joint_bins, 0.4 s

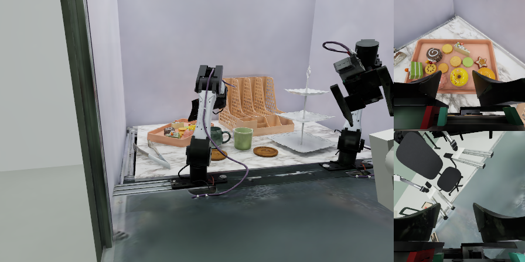R joints 140 61 62 -21 -5 26, -282 -91 297, -76 56 -34, 65 61 -45, 88. L joints -26 127 100 -29 -64 -53, 519 219 104, 60 71 -36, 76 -65 0, 83. Camera -875 492 478, 93 -19 -30, -20 -98 0

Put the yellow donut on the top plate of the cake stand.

128 128 128 128 128 128 255 128 141 116 151 128 127 243
